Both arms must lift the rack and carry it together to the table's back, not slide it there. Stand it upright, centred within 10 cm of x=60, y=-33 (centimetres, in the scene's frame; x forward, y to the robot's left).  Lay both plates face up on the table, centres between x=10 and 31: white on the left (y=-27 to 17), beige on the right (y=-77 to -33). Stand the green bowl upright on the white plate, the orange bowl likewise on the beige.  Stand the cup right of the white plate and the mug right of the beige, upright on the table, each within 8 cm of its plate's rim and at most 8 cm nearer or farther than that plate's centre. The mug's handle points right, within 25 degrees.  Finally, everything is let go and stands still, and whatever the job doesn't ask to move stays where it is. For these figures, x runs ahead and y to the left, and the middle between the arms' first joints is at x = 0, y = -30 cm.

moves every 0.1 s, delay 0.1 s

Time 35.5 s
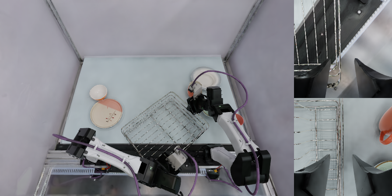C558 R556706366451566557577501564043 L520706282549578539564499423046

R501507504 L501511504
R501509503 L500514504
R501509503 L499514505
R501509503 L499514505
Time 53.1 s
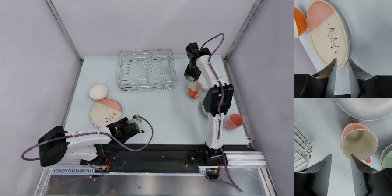C558 R564702411520593530587498450036 L450723345486566574546570446022

R498494502
R498494503
R498495503
R499497502
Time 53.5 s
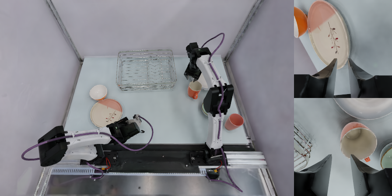C558 R564701411520593530587498450036 L450723345486566574546571446022

R499499501
hold
hold
hold
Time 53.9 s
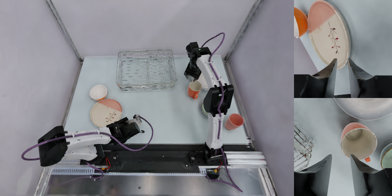C558 R564701412519593531587498450036 L450723345486566574545571446022

R501504501 L500506499
R502509502 L500511500
R502516502 L500519501
R502523502 L501525503
R502524501 L501525506
R501518503 L500522509
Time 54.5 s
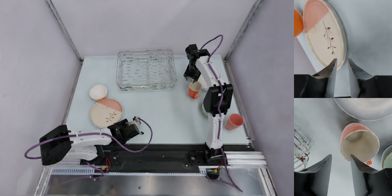C558 R564707411520594528587497450036 L448730345485566574543572445022

R501514505504499501500 L502516510501499497500
R501511505505499501500 L504513510500500496500
R502508504504499501500 L505511508500501497500
R502503503505499501500 L504509507499501497500
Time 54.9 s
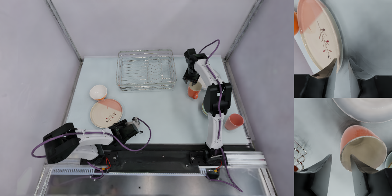C558 R564714411520594527586496450036 L446734347484565574544572447022

R501498504505499501500 L503507507499501497500
R502499502504499501500 L501506507498501497500
R502495501504499501500 L500507504498501498500
R502496501504499501500 L499507503497501498500
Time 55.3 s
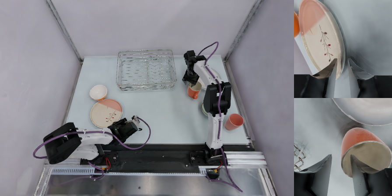C558 R564716412520594528586497450036 L446734350485564576545573448021

R502498500503499501500 L499506503497502498500
R502496500503500501500 L499506502497501498500
R502494500503500501500 L499507502497501498500
R502493499503499501500 L499507502496501498500
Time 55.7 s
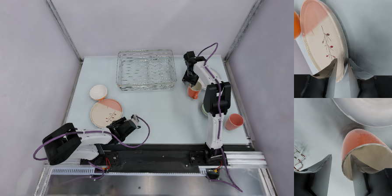C558 R564718412520594529587497450036 L445734351485563576544573448021

R502493499503499501500 L499506502497501498500
R503493498 L500506500497501498500
R502491499503499501500 L501507498497501498500
R502490501503499501500 L501507498497500498500
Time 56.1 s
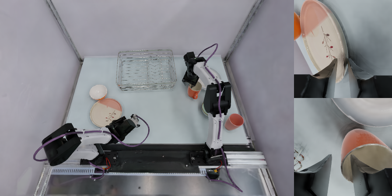C558 R564718411520594529586497450036 L445734352485563576544573448021

R500492502 L501507498497500498479
R499498501 L501506498497500498479
R499503499 L500504499498500499488
R499504499 L500502500499500499492
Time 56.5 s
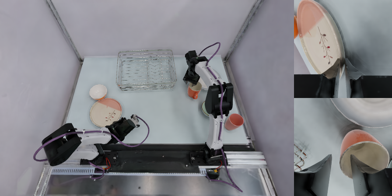C558 R565715412519593532587499450036 L445735352486565575545571446009

R499504499 L500502500499500499492
R499503499 L500502500499500499492
R499503499499501500464 L500502499
R500503499499501500464 L500502499
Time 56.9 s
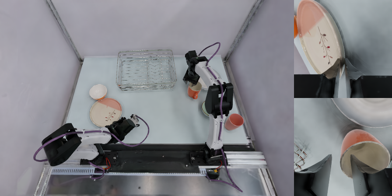C558 R564715412519593532587500451029 L445735352486565575545571446009

R500503499499501500478 L500502499
R500503499 L500502498
R500503499 L500502498
R500503499 L500502498
R500503499 L500502498
R500503499 L500502498
R500503499 L500502498
R500503499 L500502498
R500503499 L500502498
R500503499 L500502498
R500503499 L500502498
R500503499 L500502498
R500503499 L500502498
R500503499 L500502498
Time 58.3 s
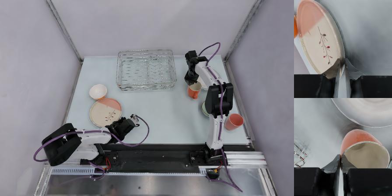C558 R565715412519593532587500450004 L445735352486565575545571446009

R500503499 L500502498
R500502499 L500502498
R500502499 L500502498
R500502500 L501500497
R500501500 L502498496
L503495493
L504491490
L505486486501499502492
L507480484503499503492
L512476483505501505492
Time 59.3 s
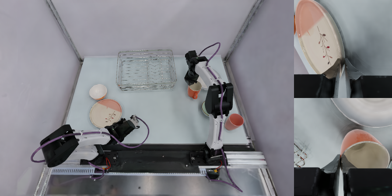C558 R565715412519593532587500450004 L446735349488567574546570445009

L513472485507502506492
L516472489509505505493
L517472493511507505493
L521472495512513504493
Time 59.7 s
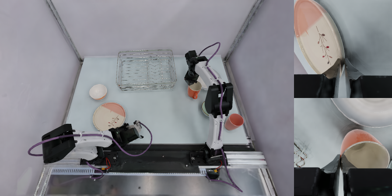C558 R564715412519593532587500450004 L451734341492570571542567439009

L526472495513517504493
L531471495513522502493
L534470495513524501493
L535470497513526500493
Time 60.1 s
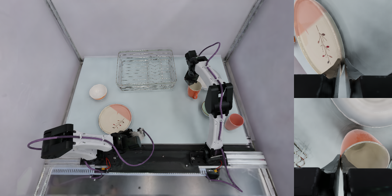C558 R564715412519593532587500450004 L457734335504570571530567432009

L535472498514526500493
L534474500514527500493
L534475501514527500493
L537474503514528498493
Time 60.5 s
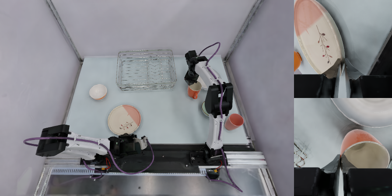C558 R564715412519593532587500450004 L466733331524570567511567426009

L540472504514528496493
L544470505514529494493
L547469505513529493493
L549469506512529492493
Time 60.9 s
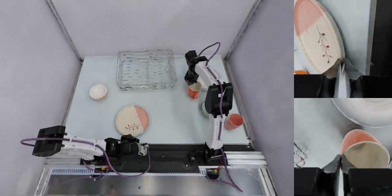C558 R564715412519593532587500450004 L472733329540571559489567426009

L551468508512529491493
R500495500 L552468509511529490493
R500489500 L555467508510531489493
R498480496500497500497 L558467508510532488493
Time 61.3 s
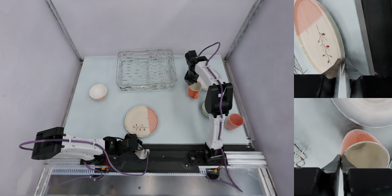C558 R564715412519593531587499450004 L480733330554571545469567432009

R495470492501495500497 L561466508510533487493
R490464482502489500497 L564465509509534487493
R485458477503485500497 L567463508509536486493
R487459483506486500497 L560460507509529485493
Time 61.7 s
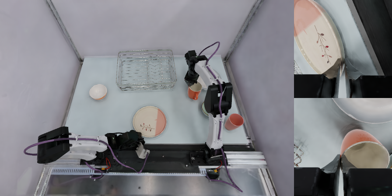C558 R564715410518595527588497452004 L487735332562572532455566439008

R481452476507482501497 L560461505508529485493
R478446473510479501497 L559461505508528485493
R481446477511481501497 L556461507508524485493
R480445473511478501497 L555462507508522485493
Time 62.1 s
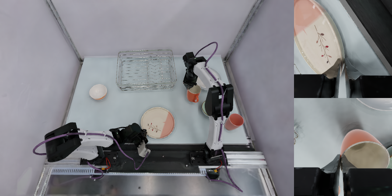C558 R559712400514596525595495468004 L496735334568572515443565450008

R480448471512477502497 L553464506508521484493
R484456472510479502497 L550464506508518485493
R485459468510478502497 L547469506507516485493
R485460468512476502497 L543473505506513487493
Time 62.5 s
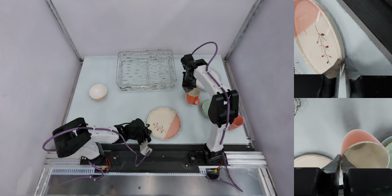C558 R555706392508596527598496483004 L501735334570571508439566456008

R487465471511478502497 L540475505506511487493
R488468468512477503497 L535478505505509489493
R490471469513476504497 L529482504504508491493
R493476471512479503497 L525483503503506493493
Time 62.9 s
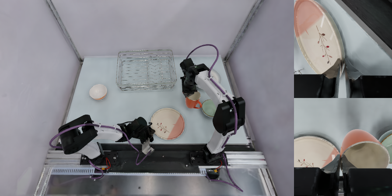C558 R553704380502596527600497502004 L506735335573568504438568460008

R494477469512477504497 L522485503503505494493
R494479471513476504497 L520487502502504495493
R495482474512478504497 L519487502502504495493
R498483472512477504497 L518490502502504496493
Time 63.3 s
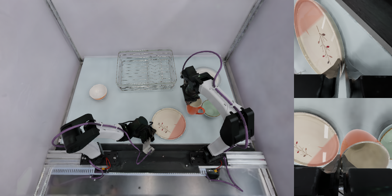C558 R553704366495597526597499523004 L508735335573568503438568462009

R500484472512475505497 L517492501501504496493
R501487475512477504497 L516493501501504496493
R505488473511476504497 L515494501501503497493
R507489473511475504497 L513496501501503497493
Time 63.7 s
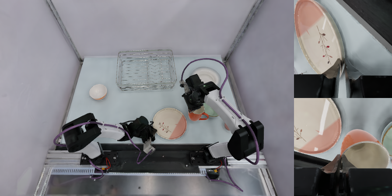C558 R556704355489596525592500540004 L509735336574567502438569463009

R507490476510477504497 L512497500501503498493
R512492473510476504497 L512497500501503498493
R517493473510476504497 L510497500501503498493
R514494480509480503497 L510497499
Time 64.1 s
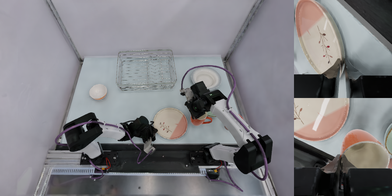C558 R559705347482596524583501556004 L510735336575566502439570463009

R513495480508480503497 L509497499
R509497484508480503497 L509497499
R507497489508484503497 L509497499
R505501491508486503497 L509497499
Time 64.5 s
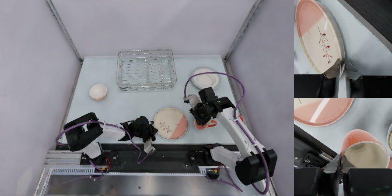C558 R565707339478595520574503567004 L510735336575566502439570463009

R502503496509488503497 L508497499
R501506498509490503497 L507497499
R499505502510492503497 L506497498
R497501508511494504497 L504497498
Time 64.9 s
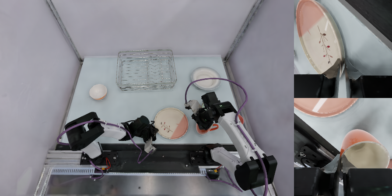C558 R567711334477596516568504573004 L511735336575566502439571464009

R495500512512495504497 L503497499
R495500514512497504497 L502497499
R495497514512497504497 L502497499
R495497514512497504497 L502497499500500500515
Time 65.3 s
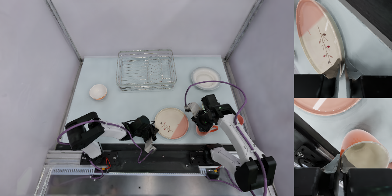C558 R568714333476596515566505575004 L511735336575566501439571464009

R495497515512497504497 L502497499500500500515
R495497514512498504497 L502497499500500499513
R495497514511498504497 L499500498
R495497514511498504497 L498501499
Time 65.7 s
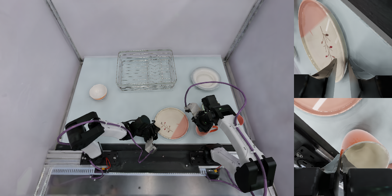C558 R568715333476596516566504575004 L512734337576565501439571465022

R495497515511498504497 L499501499
R494497514511498503497 L499501498
R494497515511498503532 L499501499
R495496514509498503532 L499501499
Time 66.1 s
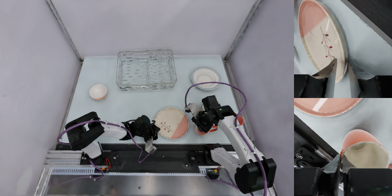C558 R567715334475595519566502575008 L512734336576565501439571465022

R496496511507498502527 L498501500
R497496505504498502500 L498501500
R498497501 L498501500
R499498498 L498501500
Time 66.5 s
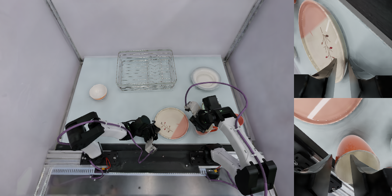C558 R566714337473593525564498577035 L512734336576565501439571465022

R500500497 L498501500
R500500497 L498501500
R501500497 L498501500
R501500497 L498501500
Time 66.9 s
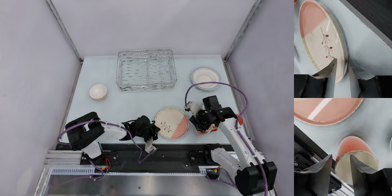C558 R566714337472592526564498577035 L512734336576565501440572465022

R501500497 L498501500
R501500497
R501500498
hold
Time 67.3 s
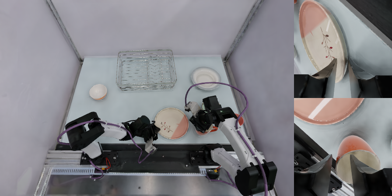C558 R566714337472593525564499577035 L512734336576565501440572465022

hold
hold
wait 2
R501501498 L494498497
R502502495 L488495494
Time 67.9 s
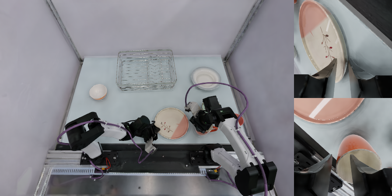C558 R566714336472593524564499577035 L512734336576565501440572465022

R504504492 L479490491
R505506489 L474485490500498500500
R504508487 L471479499501495499500
R504509487 L468477508501491499500
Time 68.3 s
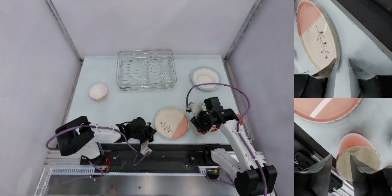C558 R567714335472592526565498576035 L504730332576565501440571464022

R502507490 L465478519501486501500
R502507492 L462482523500483502500
R501506494 L460485523499482503500
R501506495 L459487524499482504500
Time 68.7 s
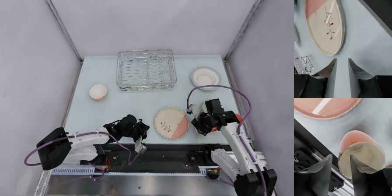C558 R568715334472592526564498576035 L495722336577563511446573457022

R501505495 L458487524499482504500
R500505496 L459486524499482504500
R500504496 L471488519500487503500
R500503498 L473483520501487502500
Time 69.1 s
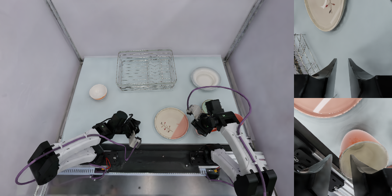C558 R568716333472593525564499577035 L483719342573565523454571447022

L473477523502486501500
L468469529503483500500
L478470525504487499500
L477472523504488500500
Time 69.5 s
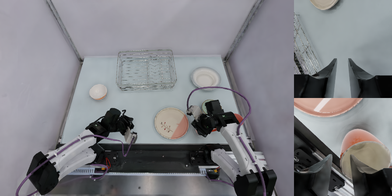C558 R568716332472593524564499577035 L473716347567566533461569439022

L475474522503488501500
L468470527503485501500
L476470524505489500500
L477470523505490500500
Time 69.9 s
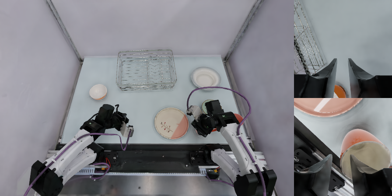C558 R568716332472593524564499577035 L463711352561567542471568433022

L476471522504490500500
L470467526505487500500
L478469523505491500500
L479471521505492500500
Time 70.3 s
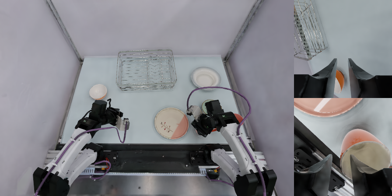C558 R568716332472593524564499577035 L454706357554567551481568430022

L477472522504491501500
L471469525504489500500
L468466529505487501500
L467466529504487501500
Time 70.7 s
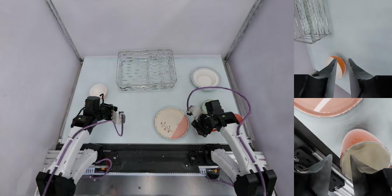C558 R568716332472593524564499577035 L445700362546567558491569428022

L471469526504489501500
R500499500500500500465 L469468527505488501500
R500499500500500500465 L467468527505488501500
R500500500500500500478 L473471523505490502500
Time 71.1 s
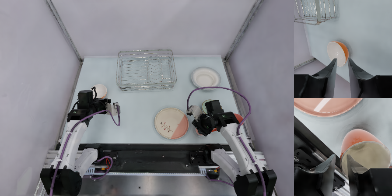C558 R568716332472593524564500577004 L434695368536568564503568426022

L473470524505490502500
L476473522504491502500
L474475522504491502500
L479479518504492502500
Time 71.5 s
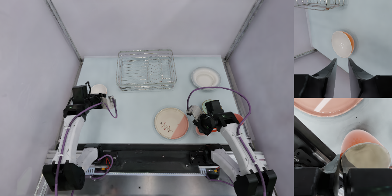C558 R568716332472593524564500577004 L429690372531567567509568427022

L482480516504494502500
L484481515504495502500
L482479516504495502500
L484480516504495502500
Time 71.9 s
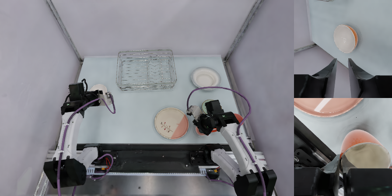C558 R568716332472593524564500577004 L425688374527567569513568428022

L486481514504496503500
L487482514504497503500
L486482514504497503500
L485482515504497503500
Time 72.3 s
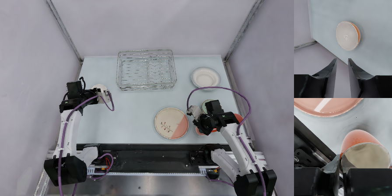C558 R568716332472593524564500577005 L422687375526568569515568428022

L488483514505498503500
L491484512505499503500
L493485511505500503500
L493485511505500503500
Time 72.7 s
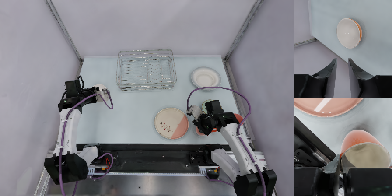C558 R568716332472593524564500577005 L420686376524568569517568428022

L493485511505500503500
L494485511505500503500
L495486510504501503500
L497490507504501502500
L497494505
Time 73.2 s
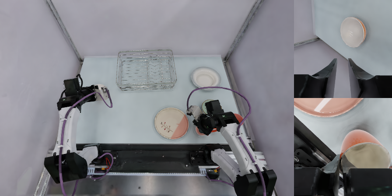C558 R568716332472593524564500577005 L419683378523567571515569430022

L499498502
L500499502
hold
hold
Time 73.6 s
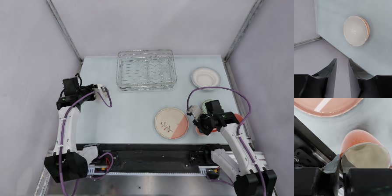C558 R568716332472593524564500577005 L418682379522566572514571431022

hold
L501501499
L501502499
L501502499
L501502499
L501502499
R500495501 L501502499
R500490501 L501502499
R499487502500498499497 L501502499
R498483503500496500497 L500502499
